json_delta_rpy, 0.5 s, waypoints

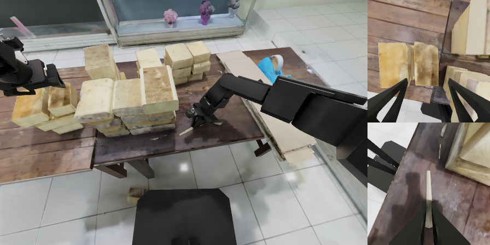R 510 -42 13, -24 44 -86, 87 49 0, 10. L 546 446 206, 35 13 -93, 34 -94 0, 84. Base. Camera 215 25 545, 51 -3 -86, -2 -100 2

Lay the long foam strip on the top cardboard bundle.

{"right": {"position": {"x": 0.3, "y": -24.6, "z": 1.7}, "rotation": {"roll": 0.0, "pitch": -0.3, "yaw": -1.1}, "grip": 0.08}, "left": {"position": {"x": 0.1, "y": -0.2, "z": 0.0}, "grip": 0.85}, "base": {"forward": -0.1, "left": 0.0, "turn_left": 0.0}}
